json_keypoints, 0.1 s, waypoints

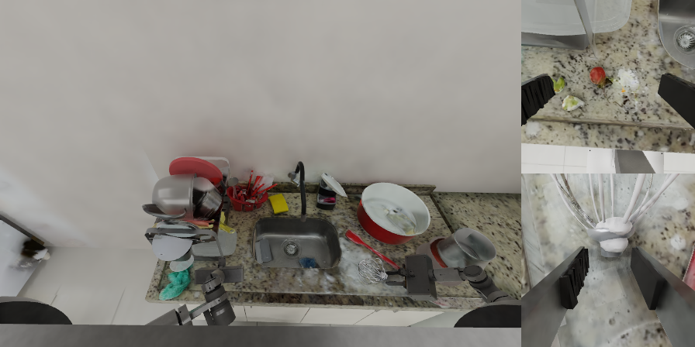R 395 -558 26, 20 54 -82, 94 -34 0, 38. L 398 150 111, 45 2 -89, 5 -100 0, 96. Base. Camera 62 1 1061, 68 1 -74, 1 -100 0
{"right": {"points": [371.3, -622.8, 124.3, 367.8, -548.0, 26.1, 422.8, -568.0, 26.3]}, "left": {"points": [343.6, 147.1, 218.2, 400.7, 91.7, 111.3, 394.6, 207.5, 110.9]}, "base": [0.0, 0.0, 0.000]}

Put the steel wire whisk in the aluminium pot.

{"right": {"points": [373.5, -617.7, 117.0, 387.6, -549.9, 18.5, 406.4, -556.8, 18.5]}, "left": {"points": [343.8, 146.8, 218.5, 400.9, 91.7, 111.5, 394.7, 207.3, 111.2]}}
